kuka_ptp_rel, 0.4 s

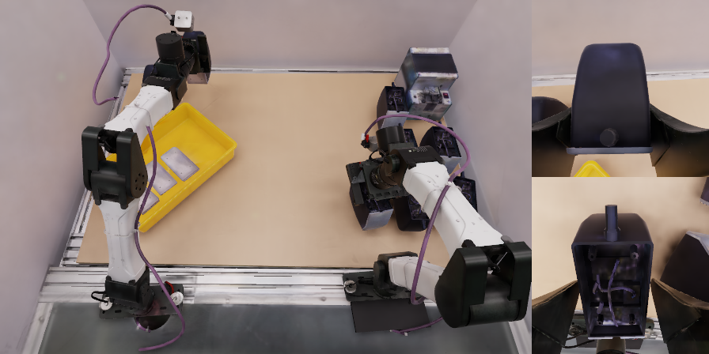R joints 2 67 47 -51 -1 -4, 207 -296 89, 29 3 -96, 12 -99 1, 84. L joints -14 128 108 7 -5 -3, 645 162 207, 96 -14 -24, -14 -99 2, 62. Camera -117 -5 842, 47 -2 -88, -6 -100 -1

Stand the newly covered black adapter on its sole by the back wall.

R: GRIP(82.5)
L: PTP_REL {A1 1.30, A2 6.42, A3 0.28, A4 12.41, A5 0.04, A6 0.38}
L: GRIP(40.4)
